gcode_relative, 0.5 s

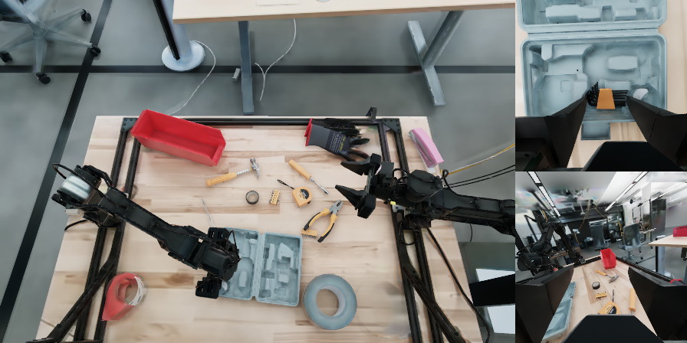R 65 -228 209, 32 95 5, 92 -30 -25, 80. L -145 101 26, -3 -30 -95, -99 12 0, 64. Camera -309 -19 1014, 43 2 -90, 1 -100 -2

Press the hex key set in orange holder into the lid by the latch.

T2 G91 G1 X0.0 Y-0.6 Z14.2 A0.4 B-0.2 C0.0 S11.9
